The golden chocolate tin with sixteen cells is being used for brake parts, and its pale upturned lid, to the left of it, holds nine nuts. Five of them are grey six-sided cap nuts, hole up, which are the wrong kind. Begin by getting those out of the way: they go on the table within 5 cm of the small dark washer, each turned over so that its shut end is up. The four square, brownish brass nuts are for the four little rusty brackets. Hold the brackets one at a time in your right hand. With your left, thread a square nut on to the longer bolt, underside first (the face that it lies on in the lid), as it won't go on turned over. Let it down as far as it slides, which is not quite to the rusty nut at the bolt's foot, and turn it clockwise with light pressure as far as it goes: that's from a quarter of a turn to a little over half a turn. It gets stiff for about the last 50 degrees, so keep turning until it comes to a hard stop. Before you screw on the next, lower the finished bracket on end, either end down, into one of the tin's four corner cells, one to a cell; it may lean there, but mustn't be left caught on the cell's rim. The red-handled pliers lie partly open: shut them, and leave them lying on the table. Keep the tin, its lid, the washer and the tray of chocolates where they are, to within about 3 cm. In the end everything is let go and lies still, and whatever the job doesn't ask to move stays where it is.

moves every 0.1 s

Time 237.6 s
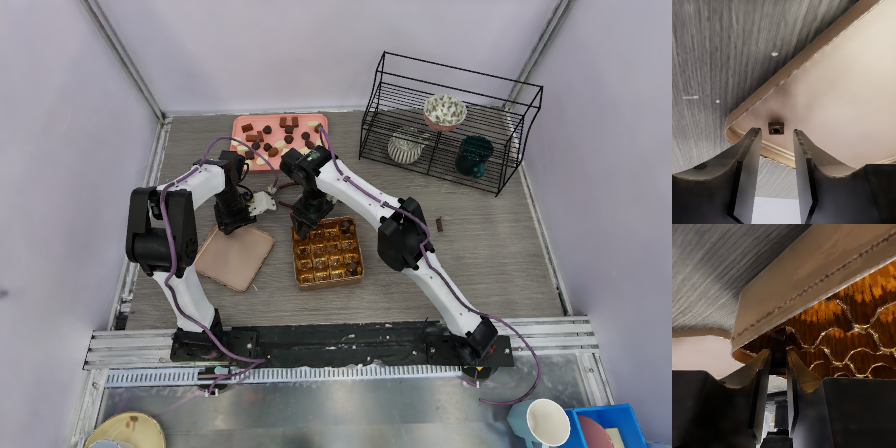C563 R477720358490599487578500437014 L424734365501600497526497404027

R498506502495498504490 L501503501
R497505501496497503490
R497504499497497502490
R497501498499497502490
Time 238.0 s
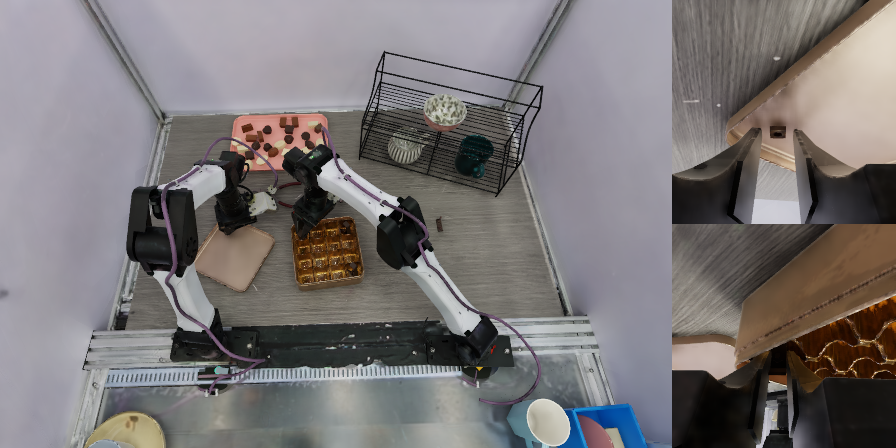C563 R477722359488598485577499437014 L424734366501600497526497404027

R498499497499497502490
R498499497499497502490
R498498497499497502490
R498498498
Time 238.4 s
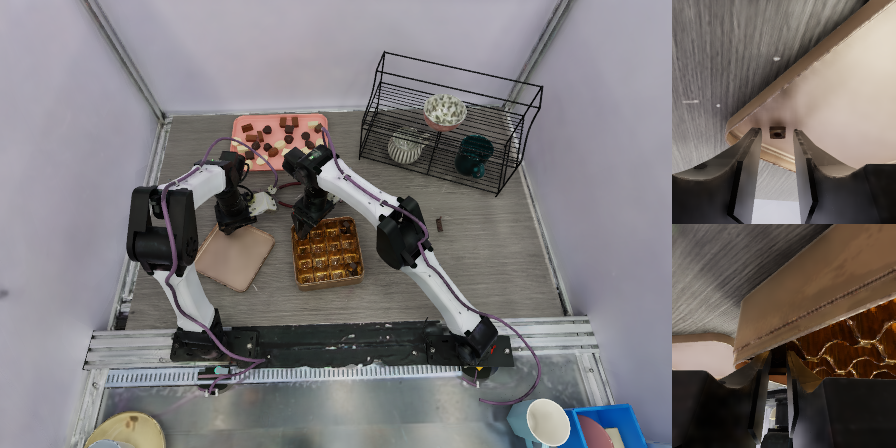C563 R477722359488598484578500438014 L424734366501600497527497404027

R498499498
hold
hold
hold
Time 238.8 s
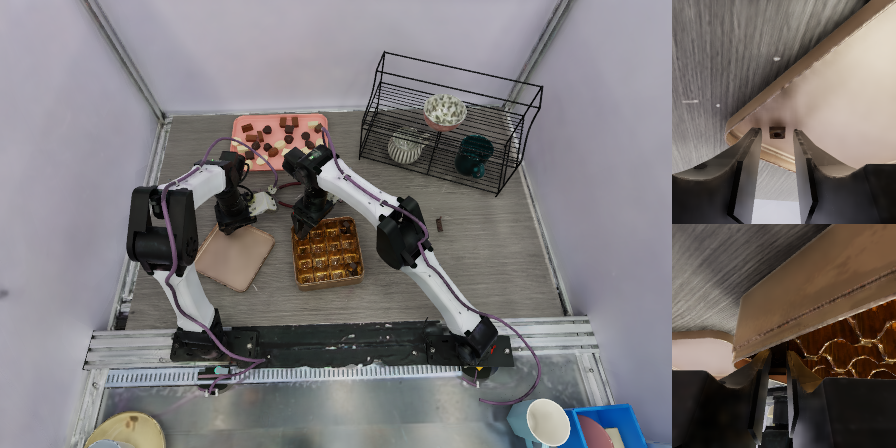C563 R477722358487598483579500439014 L424734366501600497527497404027

hold
R500499501500500500514 L500499500500500500472
R500500501500500500512 L500499500500500500472
R500500501500500500511 L500499500500500500483
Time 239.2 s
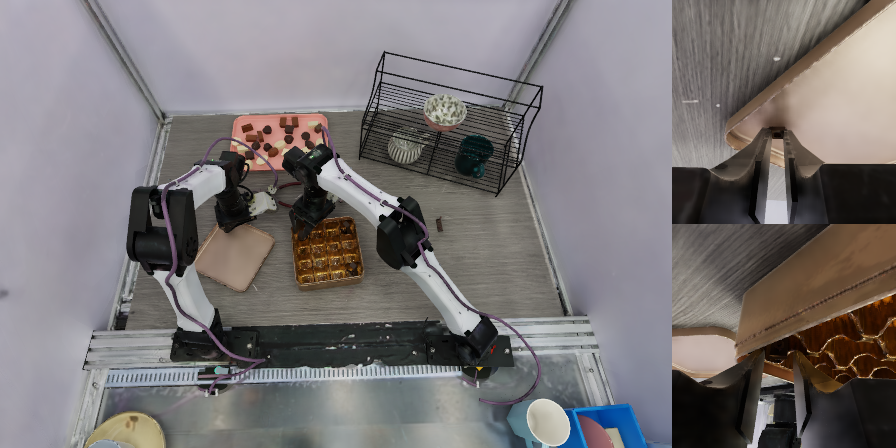C563 R476721358486598483579501439025 L424734366501600497527497404011

R501502500 L500499500500500500489
R502503499 L500499500500500500489
R502503500 L500499500500500500489
R501503500
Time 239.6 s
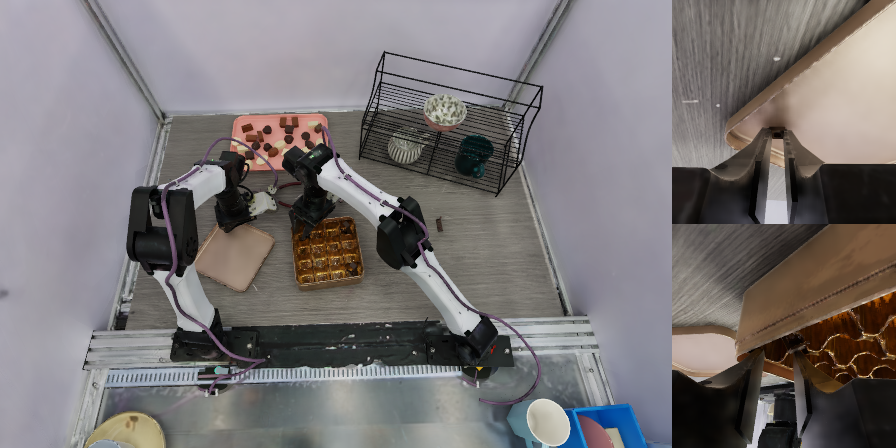C563 R476721358486598483579501439025 L424734366501600497527497404011

R501503500
R501497500
R501491501
R501485501503500501500 L500487505505500500490
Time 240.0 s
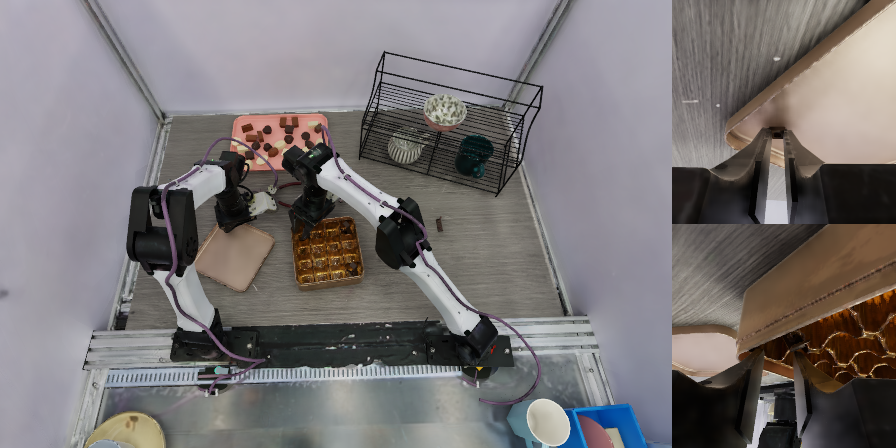C563 R476720359486598483579501439025 L424734366501600497527497404011

R502481500505500503500 L501474510510500499490
R503479498504500502500 L506470510509495499490
R499468502505500504500 L511469509508491498490
R497450507510500508500 L513474507505488498490
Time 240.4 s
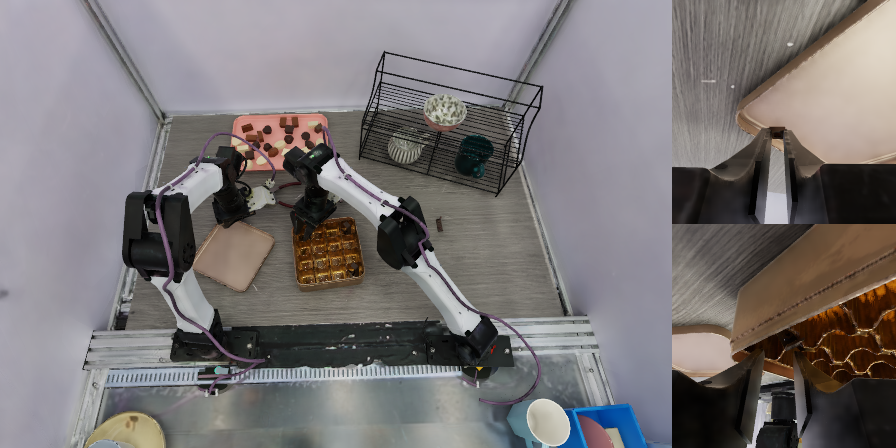C563 R477719358486598483579500439025 L424729367502600502532502405011

R500440506512500509500 L515479505502488497490
R505443502512500508500 L516482503501490497490
R513447503515498506500 L518482502501489497490
R522457505519497504500 L521483501500488496490
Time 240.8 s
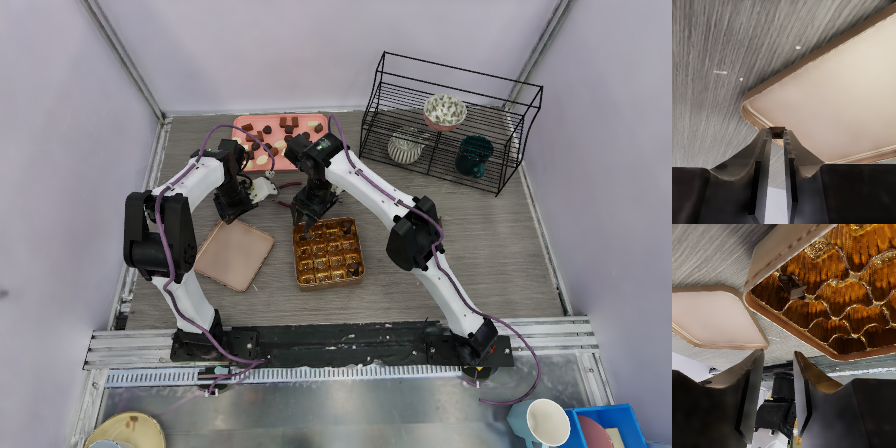C563 R479706356482598489580508440025 L427725368502600503543502410011

R533474509522496500500 L522483501499487496490
R540486513525495498500 L523482502499486495490
R530490518523496499500 L518487501499489496490
R531493522525495498500 L518490499498489496490
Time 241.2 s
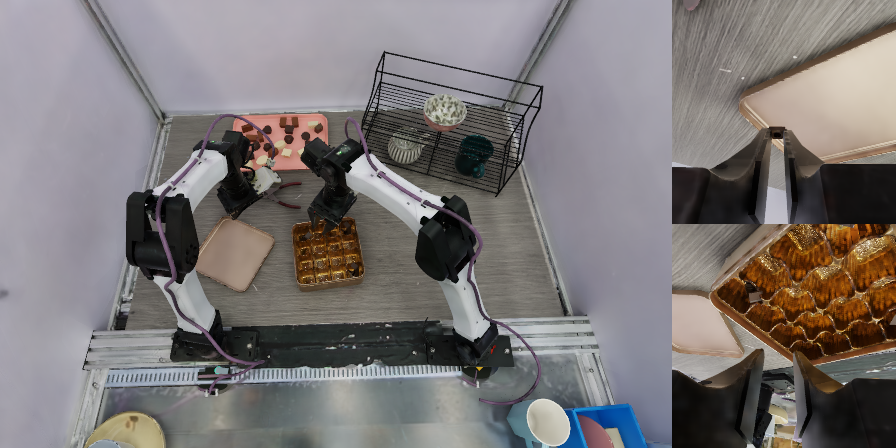C563 R491704354486599501583512446025 L432720369504600504554502416011

R532495523527494497500 L518491498498489496490
R532497518524495496500 L518491500498491496490
R536494519526495496500 L519490501499491496490
R536491522528495497500 L519489501498490496490
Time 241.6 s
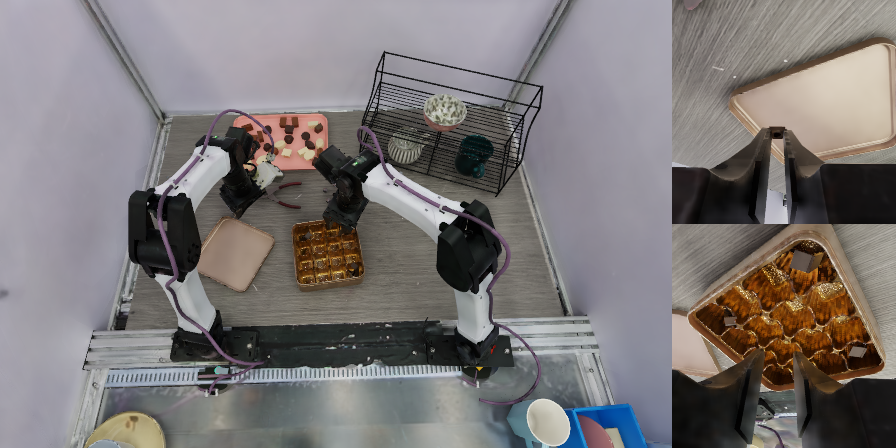C563 R501707355492598515587514454025 L435718369505600503562499421011

R535494520526495496500 L518490501499491496490
R537493521527495496500 L519490501499490496490
R538493524528494495500 L519489500498490496490
R536495521526495495500 L519490500498491496490
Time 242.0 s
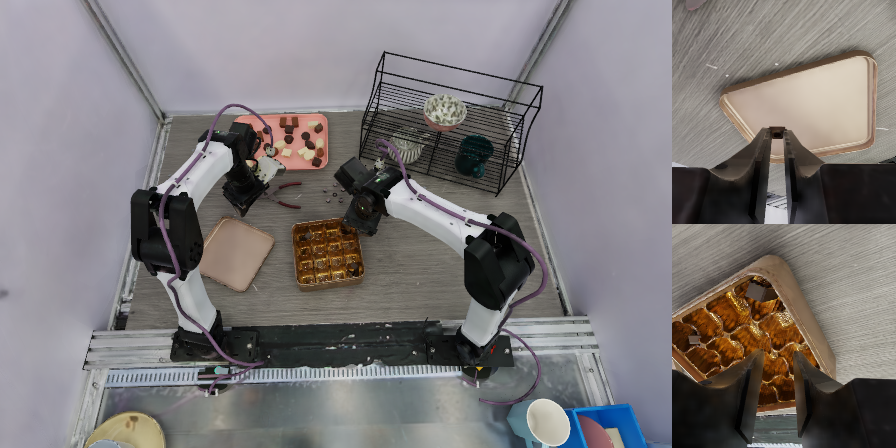C563 R514709355496595531591516462025 L439715369507600503569497428011

R538494522527495495500 L519489501499490496490
R538493523529495495500 L519489500498490496490
R535494521526496495500 L518490500499491497490
R537492522527496495500 L519489501499490496490
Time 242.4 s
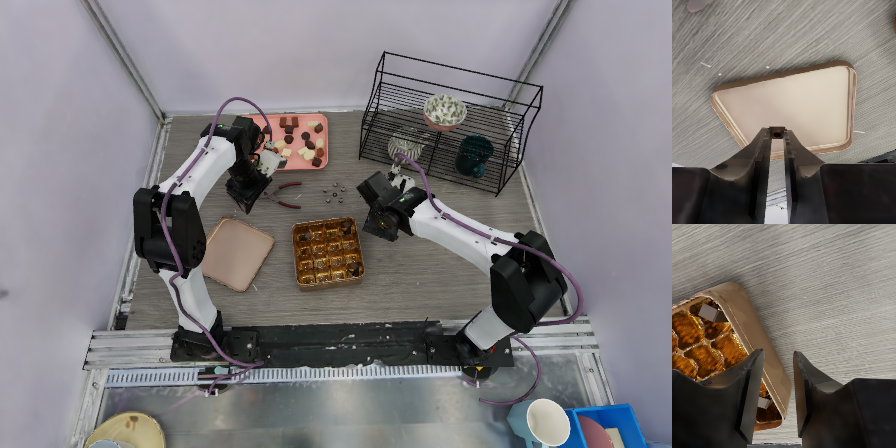C563 R526711355500589546594515471025 L442713370508600503576496435011

R537491524529495494500 L520490500498490496490
R536493521527496495500 L518490500498491496490
R538492521527496494500 L519489501499490496490
R538489524529495494500 L520489500499490496490
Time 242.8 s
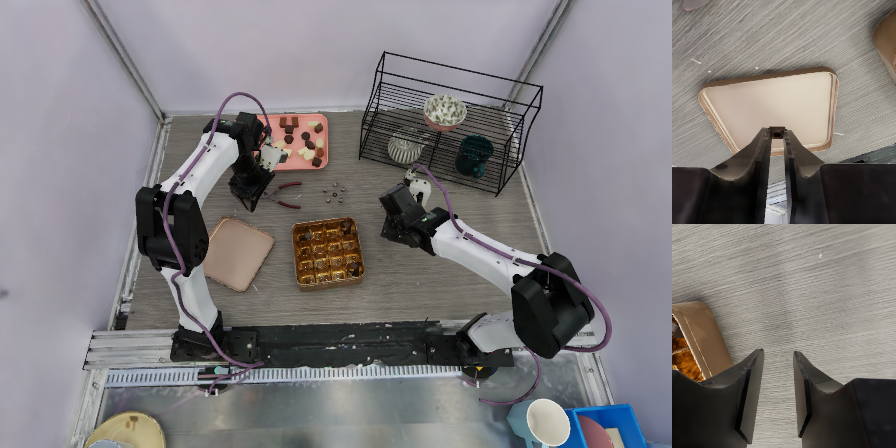C563 R537714356502580560597514479025 L445710370510600502582493443011

R534490522527496494500 L519489500499491496490
R537490521528496494500 L520489501499490496490
R537488522529495494500 L519489500498490496490
R535488520527496494500 L518490500498491496490
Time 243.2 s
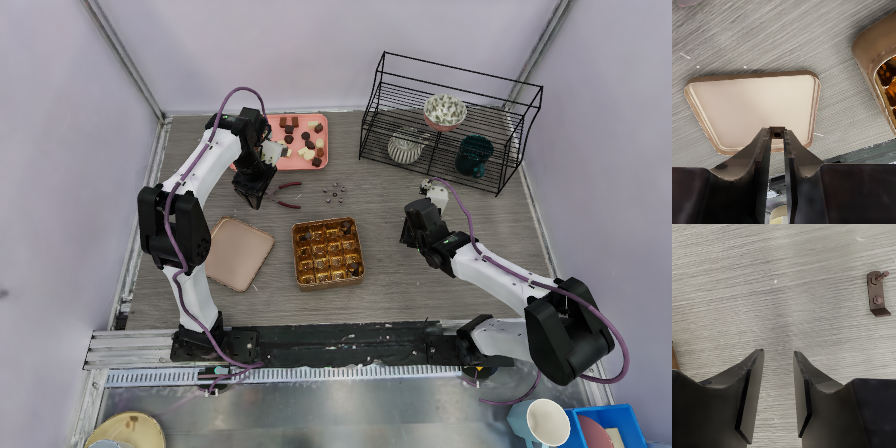C563 R550717356504569572599509486025 L449707370511599503587491452011

R536486520528495494500 L519489500498490496490
R533484521529493494500 L520489500499490496490
R530485518527493495500 L519489500499491496490
R530485517527492495500 L520489500499490496490
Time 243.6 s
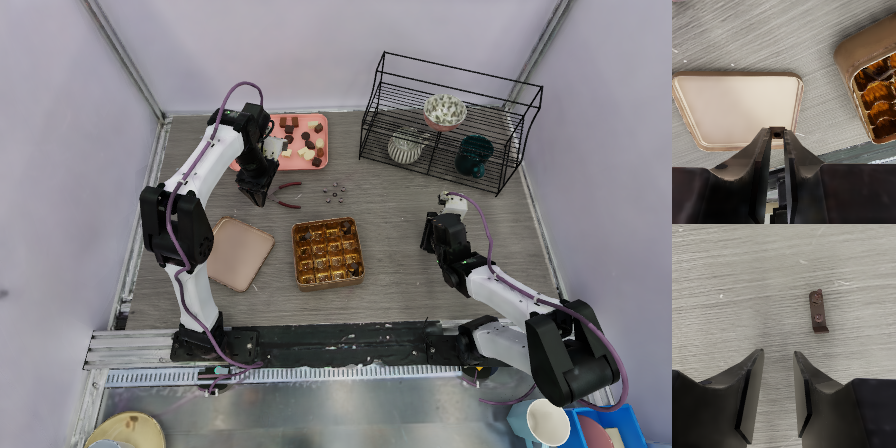C563 R563720357507557582599503490025 L453705370513599503591489461011

R525482518528491496500 L520488500499490496490
R521481517526492497500 L518490501499491497490
R514481516524492497500 L520489500498490496490
R507481516522492497500 L521487500498488496490
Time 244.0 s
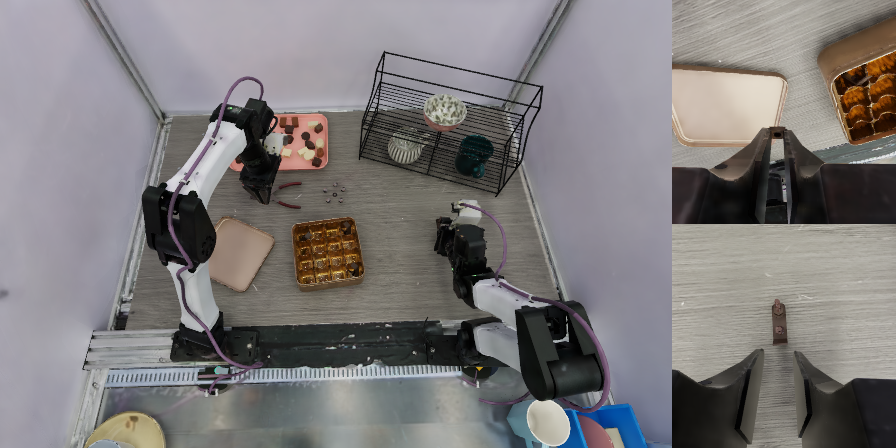C563 R572723358506546588600500494025 L456702371514599503595487471011

R502485514519493498500 L522486501498488496490
R500486511516496499500 L521487500499488496490
R497483511515497501500 L519489499499490496490
R497479510515498501500 L515492498499493497490
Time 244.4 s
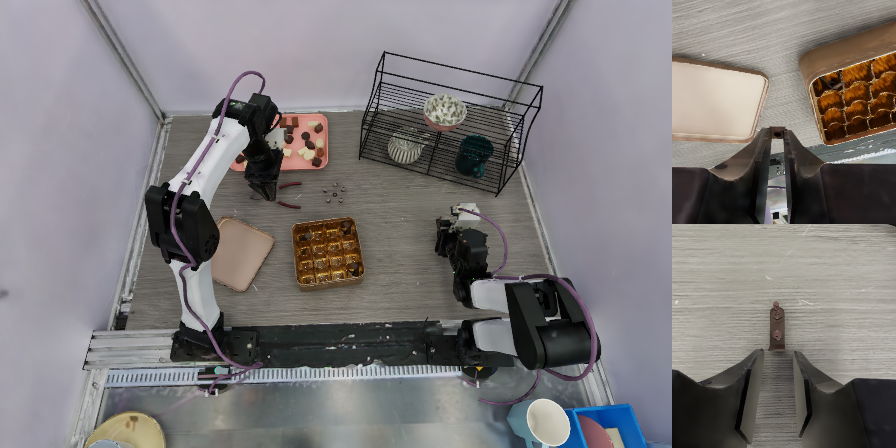C563 R573725360503542591600498498025 L460699371516599504597485482011

R498482508513499501500 L514492499499494497490
R499485506511499501500 L514492501499495497490
R499489505510499501500 L515492501499494497490
R499490504509500501500 L516492501499494497490
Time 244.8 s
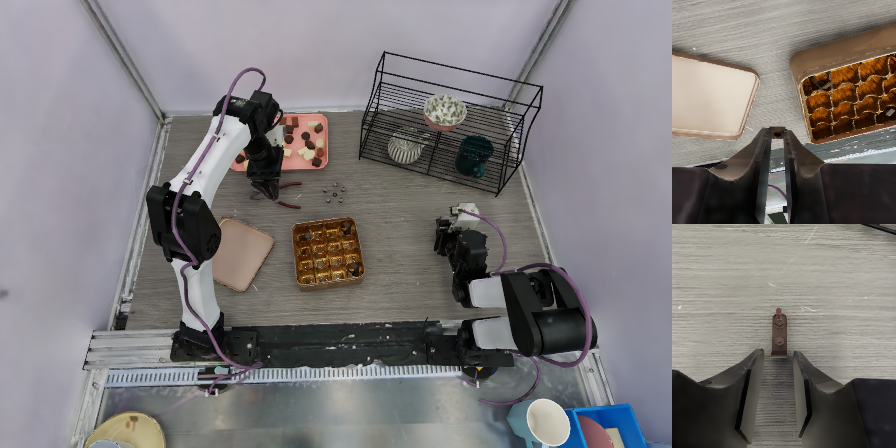C563 R572725361502540592600498499025 L462698372516599504598484489011

R500489503509500501500 L514493500500496497490
R500485504510500501500 L512494499500498497490
R500483504510500501500 L509496499
R500484503509500501500 L508496500
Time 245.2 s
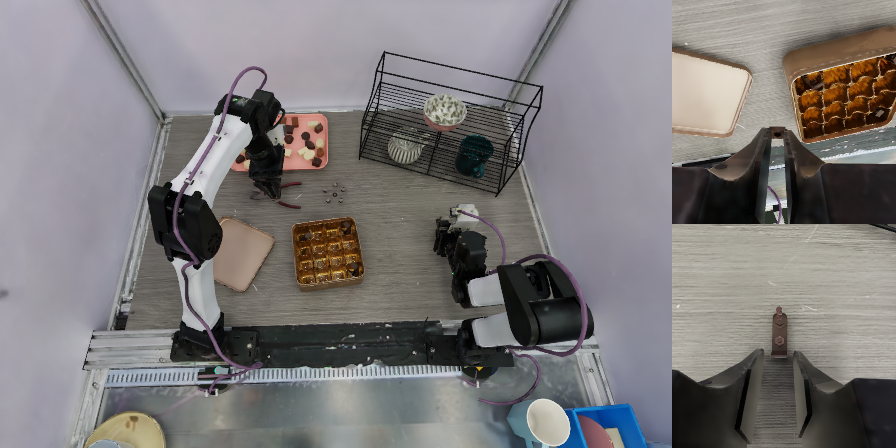C563 R572726361502539592600498499025 L464697371517598503598483493011

R500485503508500501500 L508496500
R500486502508500501500 L508496501
R500486503508500501500 L507497501
R500486504508500501500 L505498501
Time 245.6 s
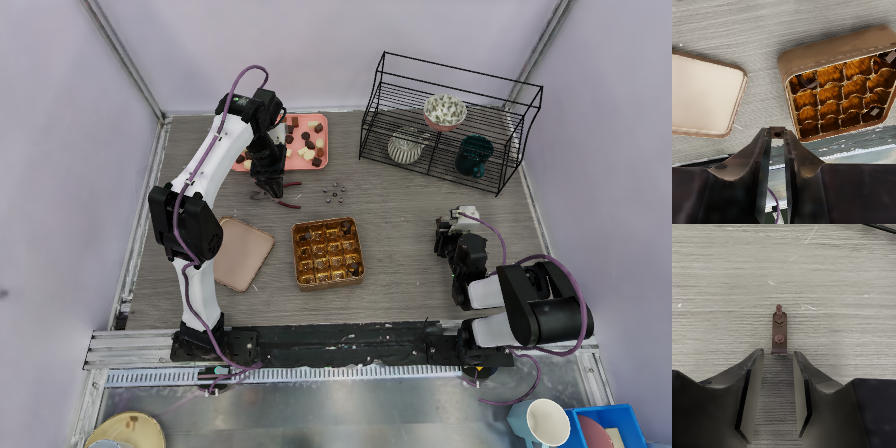C563 R572725360501537593600499499025 L465696372519598504598482492012

R500487505506500501500
R500490504504500501500
R500495502
hold
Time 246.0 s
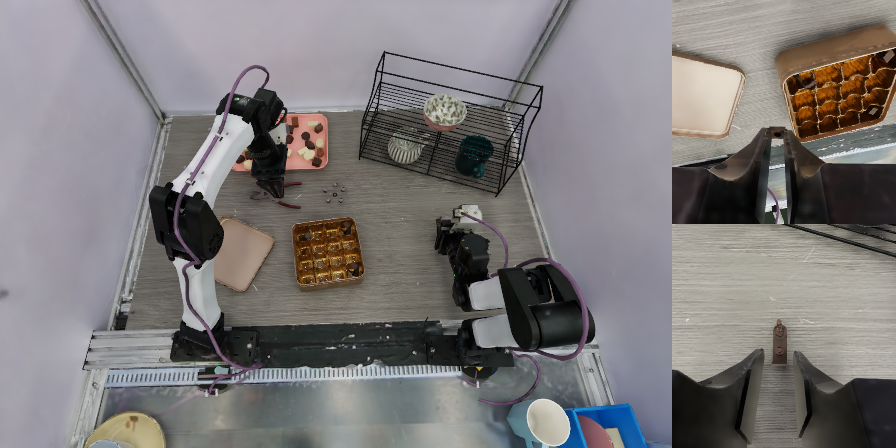C563 R572722361501531595600499499025 L466696372519598504598481492012

R500502500
R500503500
R500503500
R500502500
R500502500
R500502500
R500502500
R500502500
R500502500
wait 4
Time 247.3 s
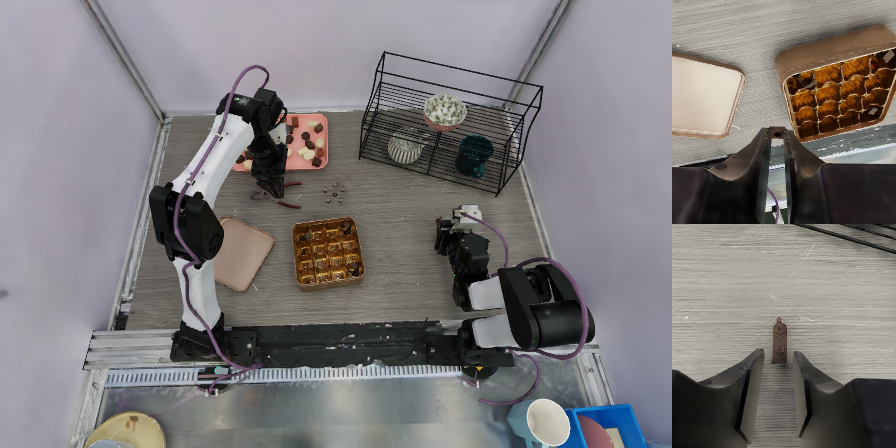C563 R572723361501532595600499499025 L466696372519598504598481492011

hold
hold
hold
R500502503501500500511
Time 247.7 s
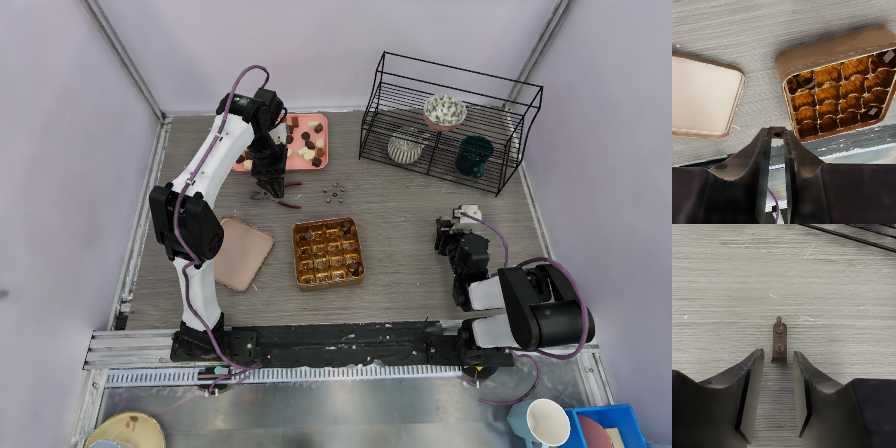C563 R572723361501533594600499499026 L466696372519598504598481492011

R500505505501500500511
R500506506501499500508
R499500509504499500500
R499494512507499500500
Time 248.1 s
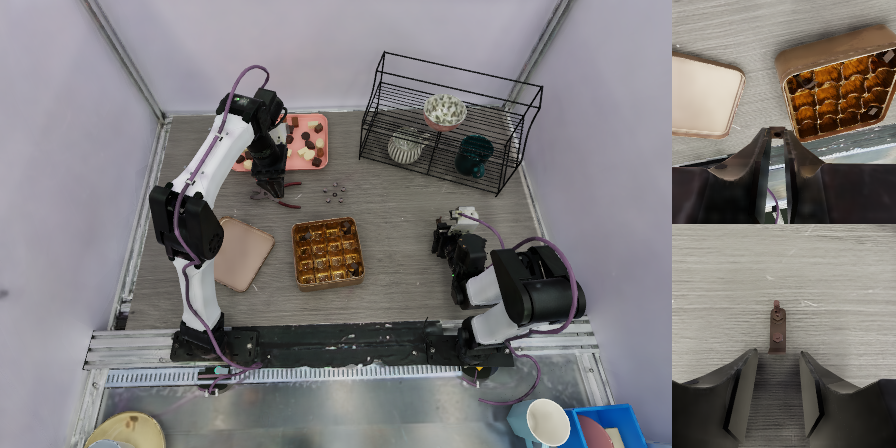C563 R573729361501538592600499499035 L466696372519598504598481492011

R498494512507499500500
R499492510507499500500
R499493509507499500500
R500496507506499500500
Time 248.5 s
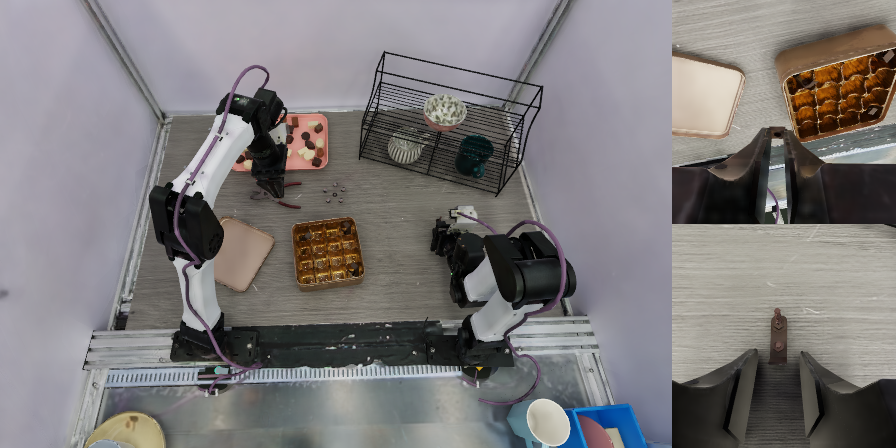C563 R572729363500536593600500500035 L466696372519598504598481492011

R500496506505499499500
R500499503503499499500
R499502501
hold
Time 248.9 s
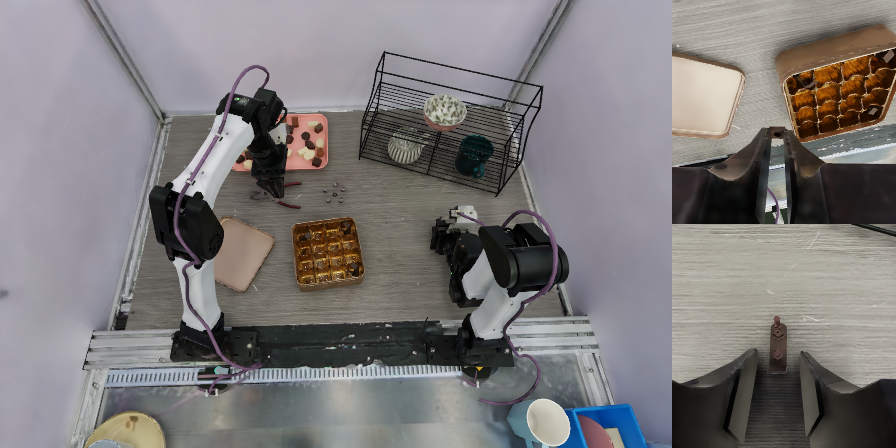C563 R572729365500533595600500500035 L466696372519598504598481492011

hold
R500502498
R500502497
R500502497
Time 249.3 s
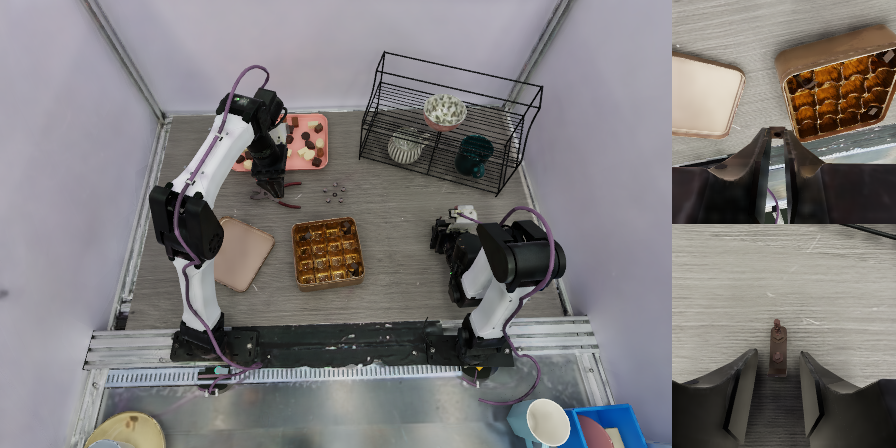C563 R572729365500532595600500500035 L466696372519598504598481492011

R500502497
R500502497
R500502497
R500502497
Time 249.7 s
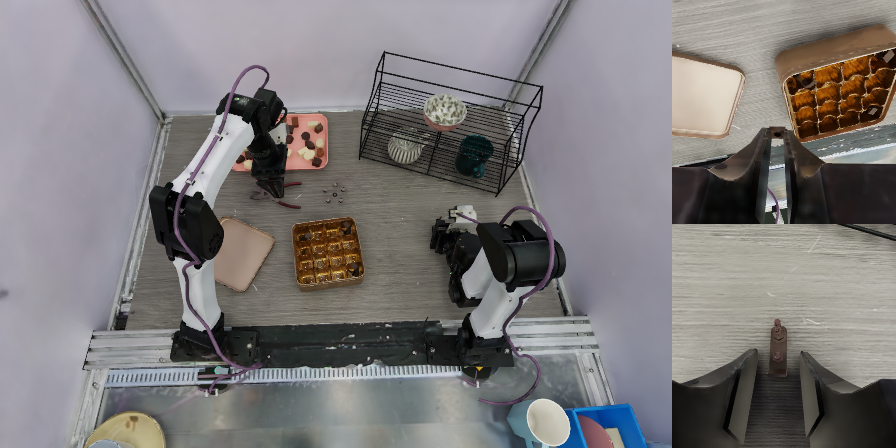C563 R572729365500532595600499500035 L466696372519598504598481492011

R500502497
R500501497
R500501497
R500502498
R500502498
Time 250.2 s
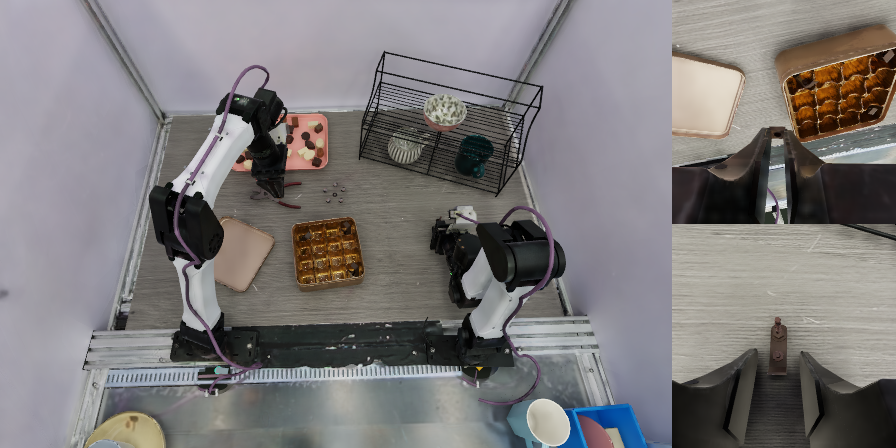C563 R572729365500532595600499501035 L466696372519598504598481492011

hold
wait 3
R500501499500500500465 L506501494
R500501499500500500465 L512501488
R500501500500500500477 L517502483
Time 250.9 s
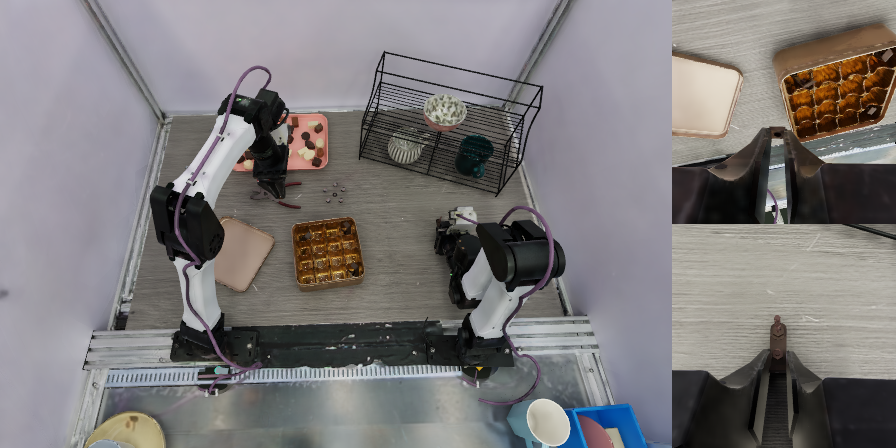C563 R572729364500532595600499500014 L468697371519598503598481491011

R500501500499500501487 L519502479500500499490
R500501500499500501487 L517499480
R500501500499500501487 L515497484503498498490
R499488504504500501490 L513497486503498498490
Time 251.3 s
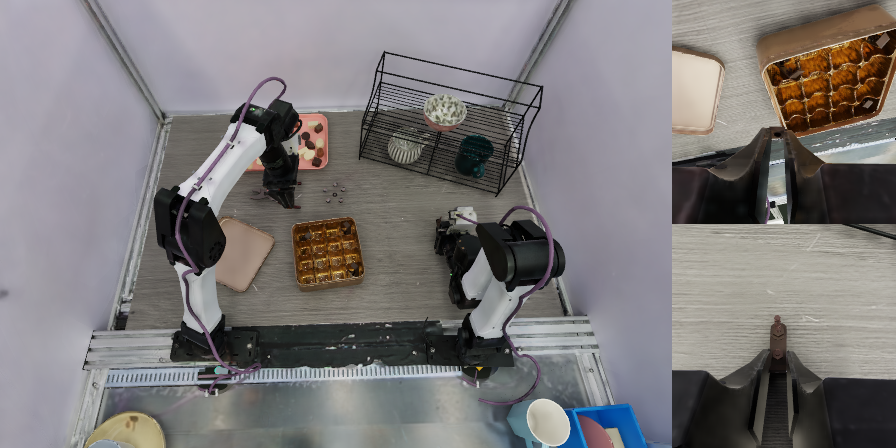C563 R572729364500532595600499500014 L473698365519598501598481490011

R499475508509500501490 L513499488503498498490
R492472507509500501490 L511501489502498498490
R486469507509500500490 L509502490502498498490
R482469506508501500490 L506503493502499498490
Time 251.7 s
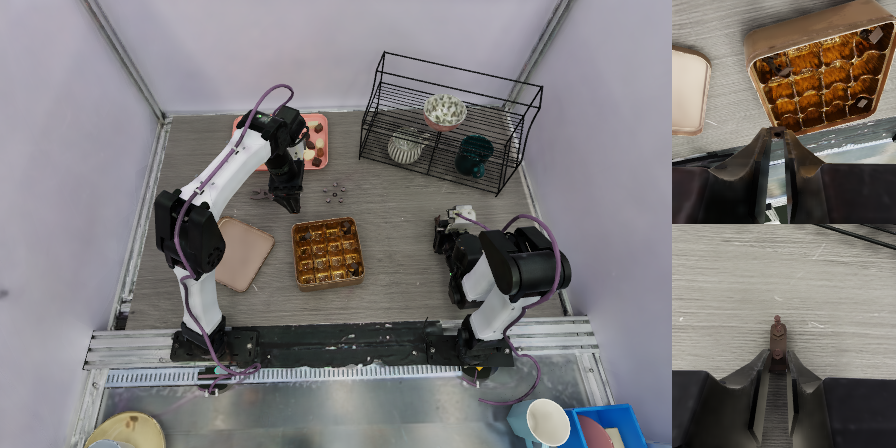C563 R570726364498530595600498503014 L476699362519598501598481491011

R480471504507502500490 L504503496
R483473504506505500490 L503501497502499498490
R484474505505506500490 L502499497
R477471506505507500490 L502498496
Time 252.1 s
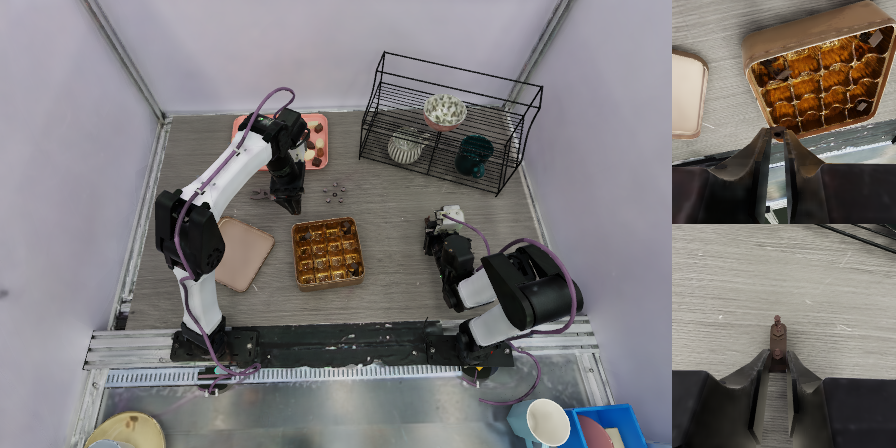C563 R562723362496531595600496506014 L476701362520598502598481491011

R470467508506508501490 L502497496
R464465508507508501490 L501497496
R464467506506509501490 L501497496
R466469504506511500490 L501497497
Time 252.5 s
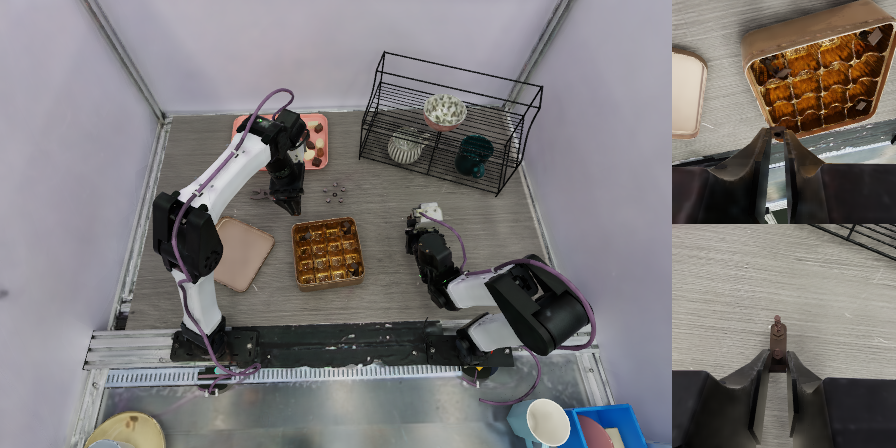C563 R548719361495531595599492508014 L476700361520598503598480492011

R480472506506511502490 L502498499
R479471506507511502490
R476471505506512503490
R464468504507510502490
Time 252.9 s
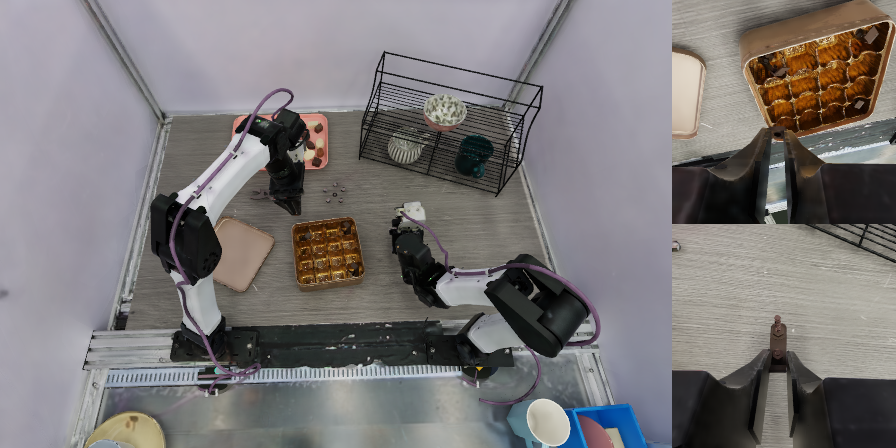C563 R539715360499531595599489504014 L476700361521598504598480491011

R468471504507508504490
R472476503506510503490
R473479502504511502490
R462476501505509502490
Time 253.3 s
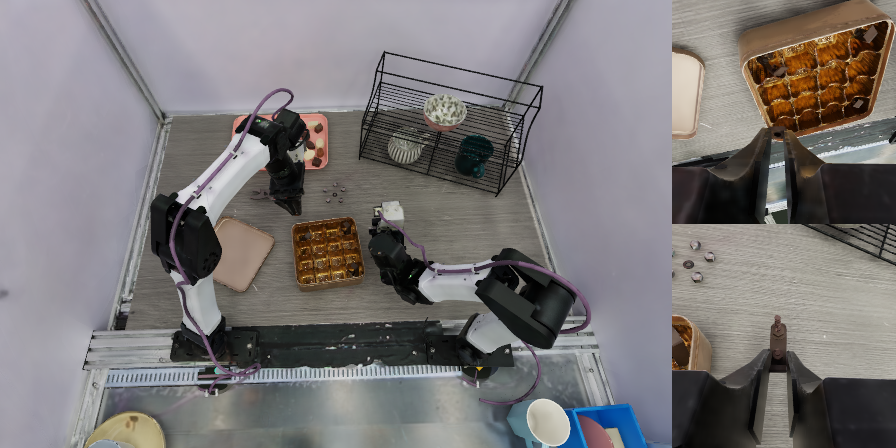C563 R528712359501530595599487503014 L477699361521598504597479491011

R468475502505508503490
R471477501505509503490
R471479500505510502490
R461478499505509502490
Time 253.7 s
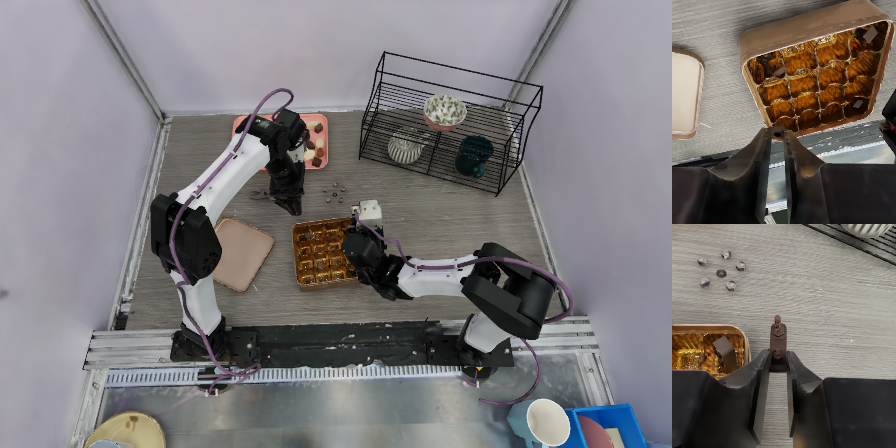C563 R517710359503530595599485501014 L477699361521598504597479491011

R468479499505508503490
R470480498505508502490
R471481498505509501490
R462480497505509501490
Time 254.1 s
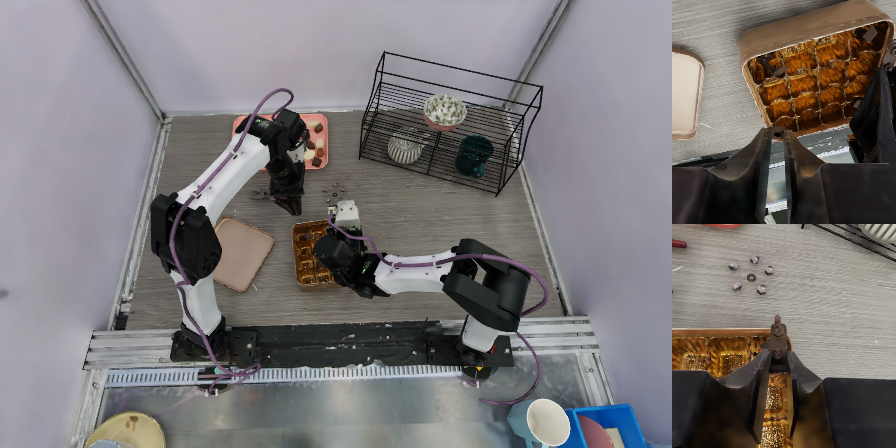C563 R505709357505530595599484500014 L477699361521598504597479491011

R469481498505507502490
R471482497505508502490
R471484497505508501490
R464484497506508500490
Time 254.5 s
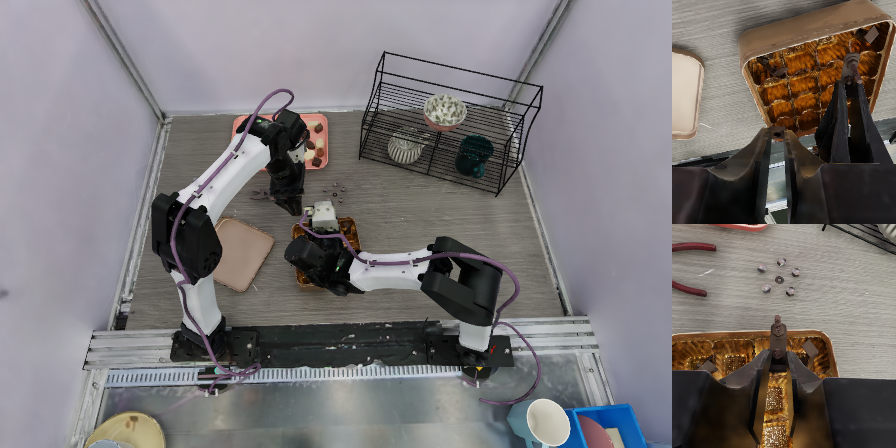C563 R493708356507531595598482498014 L477700361521598503598480492011

R469484496506507501490
R477486496506507500490
R483486498506508501490
R483485499507508501490
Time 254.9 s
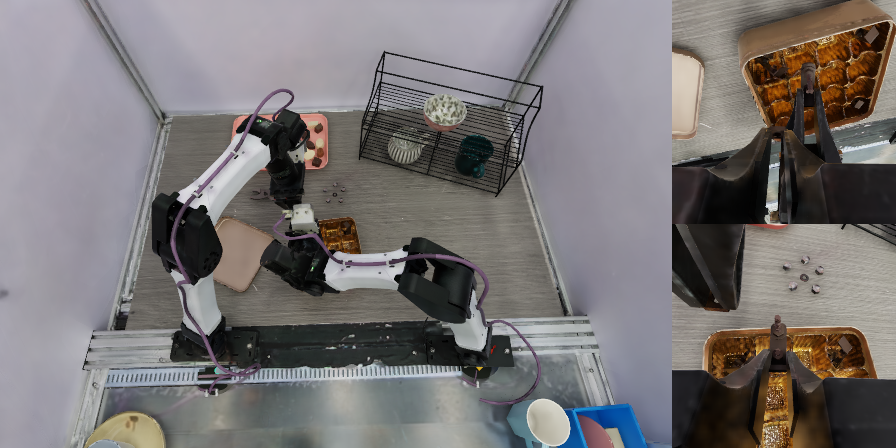C563 R484709355509532594598481497014 L477700361521598503598480492011

R484485498507507501490
R487484498507506501490
R490483499507505502490
R492482500507505502490
